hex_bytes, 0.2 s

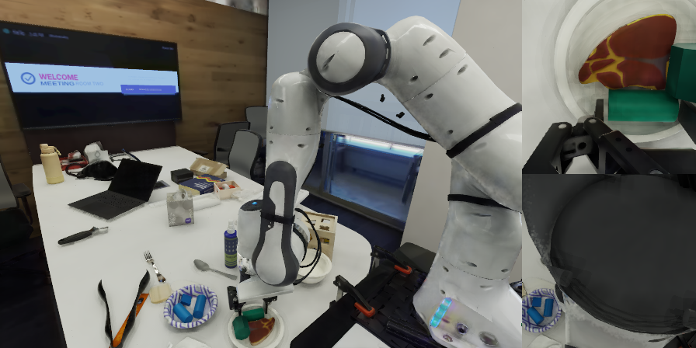R -10 613 555, 0 100 0, -96 0 -26, 71. Camera 637, 1 33 94, 100 -2 0

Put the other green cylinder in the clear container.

8018018048087FA806A5C
